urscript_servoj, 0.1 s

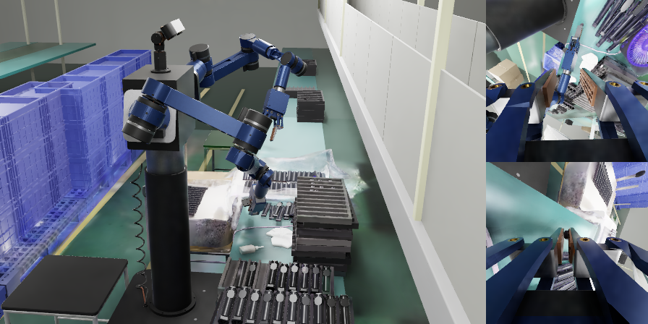R joints -24 80 -80 -75 -27 39, 264 89 38, -22 67 -71, -23 67 70, 6. L joints -6 25 -104 43 -64 23, 320 141 336, -20 -55 -81, 86 30 -41, 34. Camera 430 -1775 928, -10 93 -34, 99 11 0
servoj([-0.4242, 1.3968, -1.3920, -1.3039, -0.4717, 0.6837]) # right
rq_move(234) # right
servoj([-0.1016, 0.4332, -1.8107, 0.7469, -1.1097, 0.4024]) # left
rq_move(138) # left

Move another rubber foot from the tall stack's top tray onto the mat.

servoj([-0.4285, 1.4009, -1.3863, -1.3047, -0.4705, 0.6800]) # right
rq_move(242) # right
rq_move(135) # left
